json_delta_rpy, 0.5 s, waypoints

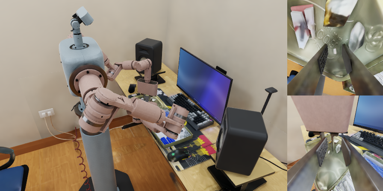R 402 72 117, 55 79 -26, 82 -57 -1, 30. L 425 156 29, -3 -4 -100, 70 -71 1, 30. Camera -72 -994 953, 31 76 -56, 93 -38 0

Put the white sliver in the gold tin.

{"right": {"position": {"x": -0.1, "y": 0.1, "z": 0.0}}, "left": {"position": {"x": 24.1, "y": 1.2, "z": 54.8}, "rotation": {"roll": -3.5, "pitch": 4.1, "yaw": 5.8}}}
